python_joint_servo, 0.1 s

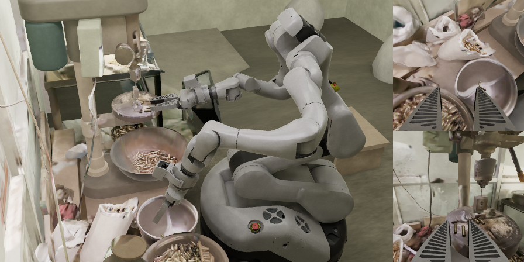R joints -72 -16 -24 -148 13 -40 -37, 532 -129 413, 98 -3 -19, -3 -100 0, 41. L joints 2 86 52 -110 -82 62 -4, 529 365 272, 39 -17 -91, -43 -90 -1, 78. Camera 532 1568 1433, -9 -82 -56, -99 11 0
right.servo_j([-1.265, -0.278, -0.415, -2.585, 0.226, -0.695, -0.643])
right.gripper.move(0.041)
left.servo_j([0.034, 1.492, 0.906, -1.914, -1.425, 1.085, -0.073])
left.gripper.move(0.078)

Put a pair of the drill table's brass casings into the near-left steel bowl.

right.servo_j([-1.261, -0.277, -0.413, -2.578, 0.225, -0.692, -0.640])
right.gripper.move(0.040)
left.servo_j([0.036, 1.494, 0.906, -1.914, -1.429, 1.083, -0.071])
left.gripper.move(0.080)
